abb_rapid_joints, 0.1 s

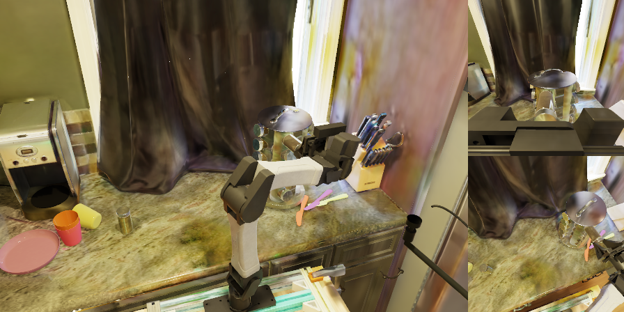R joints -72 87 70 1 -80 -11, 264 -286 291, 99 14 -5, 13 -99 -7, 41. Camera -654 214 955, 80 -24 -55, -29 -96 0
MoveAbsJ [-72.5,86.7,69.7,1.0,-79.9,-11.3], vmax, fine, tool0;
g_MoveTo 40.5;

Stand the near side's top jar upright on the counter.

MoveAbsJ [-76.8,82.9,68.7,-2.3,-81.9,-15.1], vmax, fine, tool0;
g_MoveTo 0.0;
